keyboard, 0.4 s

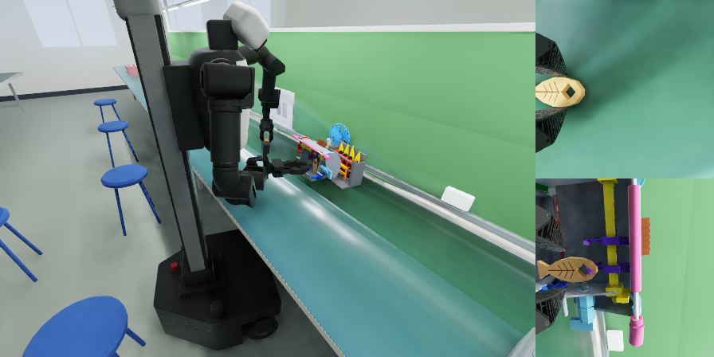R 177 534 1000, 99 3 16, 16 1 -99, 40. L -10 650 1586, 0 97 26, -100 0 0, 33. Camera 647, 0 51 86, 100 0 0

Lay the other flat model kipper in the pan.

L> r17 x11
